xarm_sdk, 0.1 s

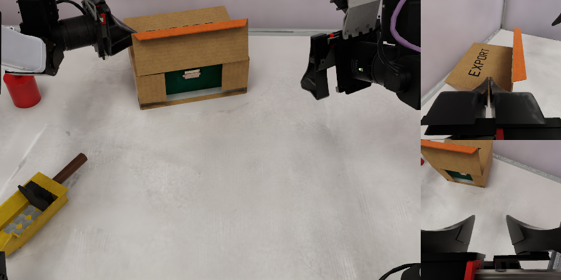R 385 -202 180, 78 43 -46, 48 -88 0, 79. L 538 145 147, 47 -88 -7, -88 -47 -1, 0. Camera -246 -5 699, 67 0 -74, 1 -100 1
right.set_servo_cartesian([384.6, -202.1, 179.9, -179.9, -62.4, 28.6])
right.set_gripper_position(815)
left.set_servo_cartesian([537.6, 145.0, 146.9, -175.5, -85.7, -66.2])
left.set_gripper_position(0)

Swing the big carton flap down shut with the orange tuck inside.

right.set_servo_cartesian([384.6, -202.0, 179.9, -179.9, -62.6, 28.7])
right.set_gripper_position(828)
left.set_servo_cartesian([545.4, 136.1, 142.2, -199.7, -84.8, -40.5])
